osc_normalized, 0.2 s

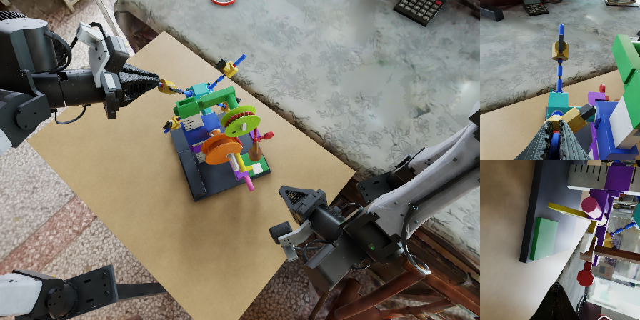R 57 -119 83, 84 39 -39, 34 19 92, 0. L 286 70 262, 8 -93 -36, -100 -9 2, 7. Camera -83 15 709, 36 -10 -93, -32 -95 -2

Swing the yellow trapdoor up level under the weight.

[0.002, -0.003, -0.003, 0.000, 0.007, -0.004, 1.00, 0.002, -0.004, 0.000, 0.000, 0.000, 0.000, 0.90]
